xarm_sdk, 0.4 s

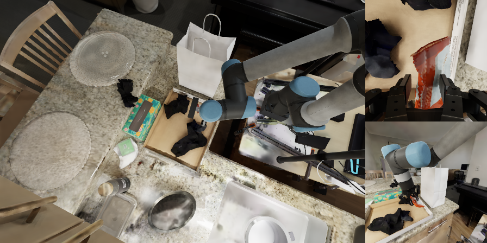R 374 270 24, 3 -30 -95, 11 -95 31, 37. Camera 374 564 827, 11 -24 -96, -91 -41 0
arm.set_servo_cartesian([374.2, 270.0, 23.9, 162.2, 0.2, 6.8])
arm.set_gripper_position(367)

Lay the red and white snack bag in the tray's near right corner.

arm.set_servo_cartesian([368.3, 248.4, -54.9, 162.2, 0.1, 6.5])
arm.set_gripper_position(366)
